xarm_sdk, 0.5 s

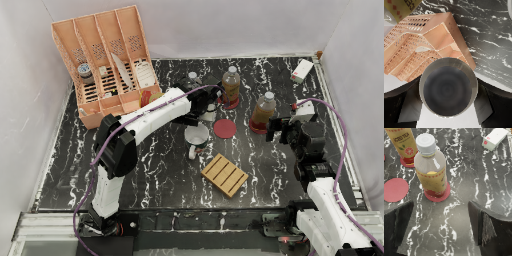R 298 -280 162, 95 9 -29, 10 -99 1, 91. L 372 91 174, 55 30 -78, -84 18 -51, 67. Camera -178 -3 938, 51 3 -86, 0 -100 -3
right.set_servo_cartesian([298.0, -280.3, 162.4, 178.9, -73.2, 6.8])
right.set_gripper_position(850)
left.set_servo_cartesian([372.3, 91.4, 173.9, -146.7, 20.6, -89.4])
left.set_gripper_position(624)

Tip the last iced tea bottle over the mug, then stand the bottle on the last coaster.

right.set_servo_cartesian([297.9, -280.3, 162.1, 178.9, -73.2, 6.8])
left.set_servo_cartesian([335.9, 64.7, 158.9, -156.7, 39.0, -108.2])
left.set_gripper_position(236)
